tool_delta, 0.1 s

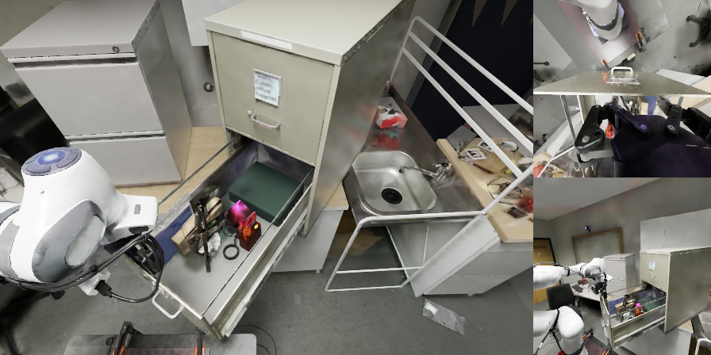R -293 594 264, 0 100 3, -83 -1 55, 88. Camera 1006, 0 75 66, 100 0 0

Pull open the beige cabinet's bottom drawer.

R471502508502503499501
